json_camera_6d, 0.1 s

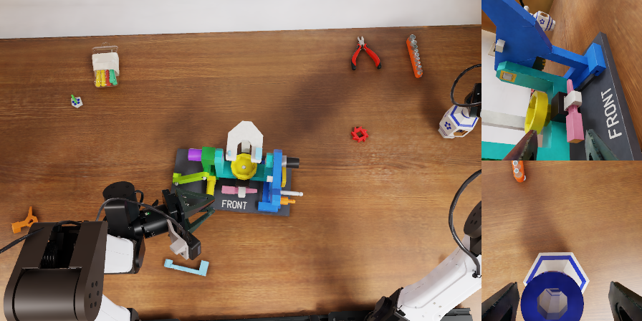R 524 -125 867, 4 -15 99, 100 9 -3, 63. L -67 94 845, 91 -25 32, -5 72 69, 34. Camera 906, 1 -36 -93
{"right": {"position": [0.524, -0.125, 0.867], "rotation": [0.088, -0.984, -0.156, 0.995, 0.094, -0.027], "gripper": 0.063}, "left": {"position": [-0.067, 0.094, 0.845], "rotation": [0.403, 0.645, -0.649, -0.048, 0.723, 0.689], "gripper": 0.034}}

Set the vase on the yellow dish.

{"right": {"position": [0.517, -0.125, 0.871], "rotation": [0.087, -0.985, -0.148, 0.996, 0.091, -0.020], "gripper": 0.064}, "left": {"position": [-0.067, 0.094, 0.845], "rotation": [0.403, 0.647, -0.648, -0.049, 0.722, 0.690], "gripper": 0.034}}
